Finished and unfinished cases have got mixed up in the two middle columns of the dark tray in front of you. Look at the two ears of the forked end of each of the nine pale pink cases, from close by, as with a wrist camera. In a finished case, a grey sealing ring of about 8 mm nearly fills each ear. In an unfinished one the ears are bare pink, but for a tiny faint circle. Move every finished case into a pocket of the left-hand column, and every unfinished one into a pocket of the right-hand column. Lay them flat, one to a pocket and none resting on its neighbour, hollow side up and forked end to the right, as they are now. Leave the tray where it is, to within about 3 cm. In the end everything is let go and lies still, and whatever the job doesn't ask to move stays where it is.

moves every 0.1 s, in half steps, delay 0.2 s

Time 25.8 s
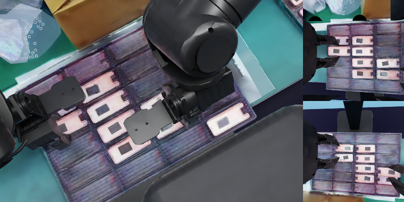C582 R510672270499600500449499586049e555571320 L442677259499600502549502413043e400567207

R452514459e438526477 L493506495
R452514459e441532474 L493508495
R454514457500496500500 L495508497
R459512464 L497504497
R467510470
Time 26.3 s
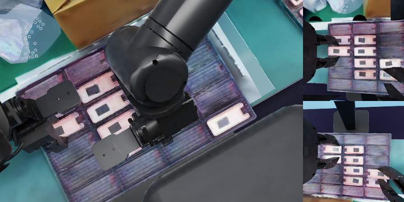C582 R498675260499600501448499586049e539575314 L440679257499600502548502413043e400567205

R472508477e474530483
R477508480e481536486
R483508479
R486506485
R494504493
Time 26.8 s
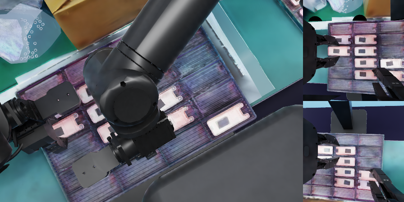C582 R490678254499600501448499585049e531580309 L440679257500600501549501413043e400568205

R494504493e497522497
R492504492e497528495
R493506487
R494506489
R492506493
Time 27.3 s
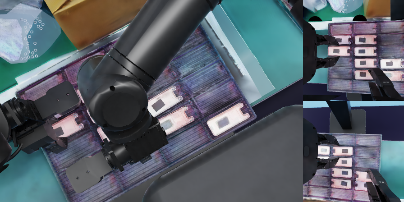C582 R487679252499600501448499585049e529584307 L440679257500600502549502413043e400568204

R494508493
R499506496e499522496
R502504498e502520498
R501500496
hold
